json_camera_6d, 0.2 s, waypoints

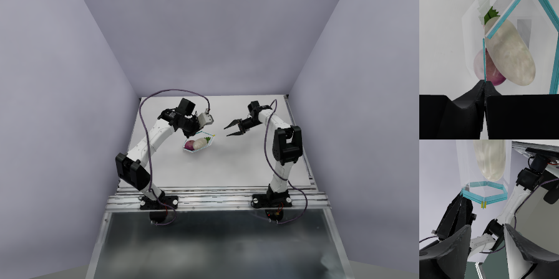R 99 -44 903, -87 35 34, 36 93 -3, 38. L -84 -31 876, 41 17 89, 40 85 -34, 1. Camera 951, -2 -50 -87
{"right": {"position": [0.099, -0.044, 0.903], "rotation": [0.328, -0.094, 0.940, 0.365, 0.931, -0.035], "gripper": 0.038}, "left": {"position": [-0.084, -0.031, 0.876], "rotation": [0.820, -0.496, -0.286, 0.396, 0.852, -0.343], "gripper": 0.001}}

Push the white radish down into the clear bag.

{"right": {"position": [0.099, -0.044, 0.903], "rotation": [0.328, -0.094, 0.940, 0.365, 0.930, -0.035], "gripper": 0.038}, "left": {"position": [-0.084, -0.031, 0.876], "rotation": [0.820, -0.495, -0.286, 0.395, 0.852, -0.343], "gripper": 0.000}}
